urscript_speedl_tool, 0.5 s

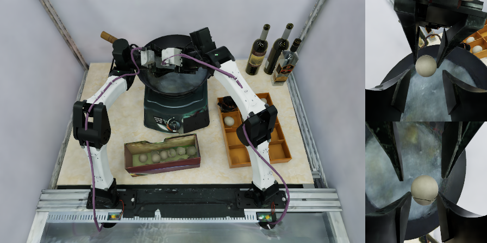R -29 683 647, -66 59 47, 2 -61 79, 42. L -68 670 639, 100 -2 4, 4 47 -88, 57. Camera 959, -3 88 48, 100 4 0

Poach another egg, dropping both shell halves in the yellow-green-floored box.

speedl(in_tool([0.000, 0.001, 0.000, 0.00, 0.00, 0.00]), a=5) # right
rq_move(155) # right
speedl(in_tool([-0.002, 0.000, 0.006, 0.00, 0.00, 0.00]), a=5) # left
rq_move(87) # left
